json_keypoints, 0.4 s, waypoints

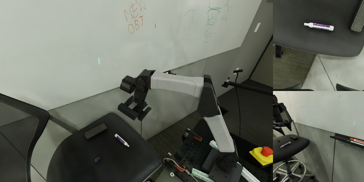R 443 130 149, 21 8 -98, 95 21 22, 74. Camera 74 508 646, 59 -58 -57, -70 -71 0
{"arm": {"points": [418.1, 120.8, 265.6, 398.2, 120.1, 138.3, 487.6, 139.6, 158.8]}}

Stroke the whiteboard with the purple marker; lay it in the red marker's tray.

{"arm": {"points": [448.4, 200.4, 195.7, 418.1, 165.3, 75.5, 480.2, 235.6, 76.0]}}
